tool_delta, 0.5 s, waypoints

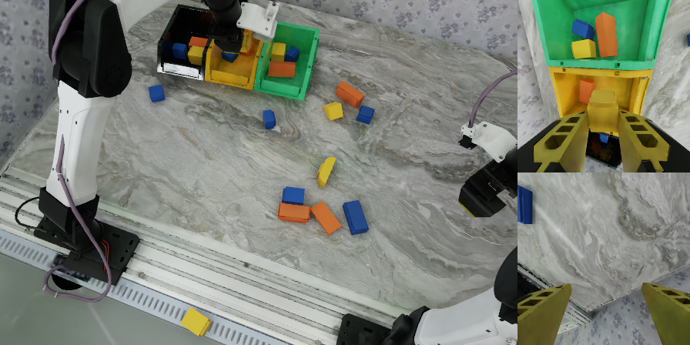R 398 576 249, 0 100 0, 82 0 57, 92. L -51 591 623, 15 96 25, -20 28 -94, 31. Camera 704, 0 90 44, 100 0 0

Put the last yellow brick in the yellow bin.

R501500500500500501501 L503486494506502501488
